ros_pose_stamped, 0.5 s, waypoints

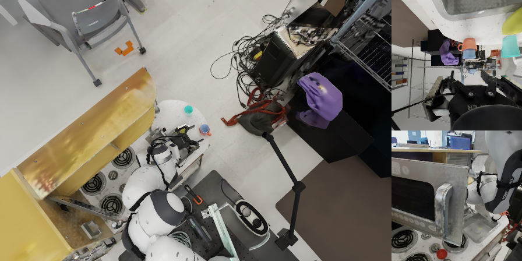R 543 -337 188, -14 -92 -37, 99 -14 -2, 81. Camera 284 -105 1478, 21 -17 -96, -64 -77 0
pose: {position: {x: 0.5434, y: -0.3372, z: 0.1881}, orientation: {x: 0.622, y: 0.546, z: -0.429, w: 0.363}}
gripper: {position: 0.0806}

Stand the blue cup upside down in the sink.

pose: {position: {x: 0.5561, y: -0.3490, z: 0.1597}, orientation: {x: 0.617, y: 0.515, z: -0.455, w: 0.383}}
gripper: {position: 0.0807}
